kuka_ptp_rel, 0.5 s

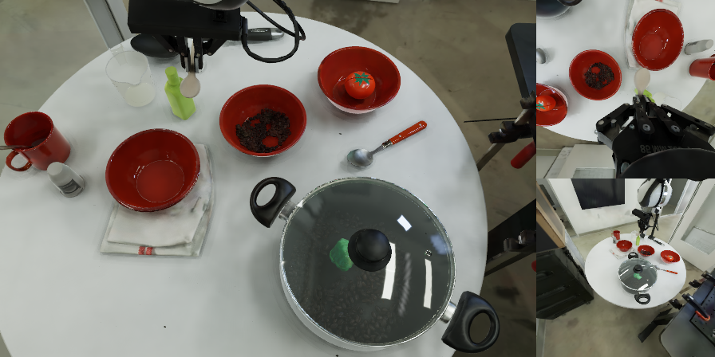R joints -8 55 -6 -77 11 138 67, 746 -160 169, 12 4 -99, 99 6 13, 11. Camera 580 302 667, 5 -46 -89, -100 -7 -2

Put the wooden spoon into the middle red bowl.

PTP_REL {A1 1.74, A2 1.52, A3 3.14, A4 1.82, A5 -0.58, A6 3.10, A7 -4.71}
GRIP(0.0)
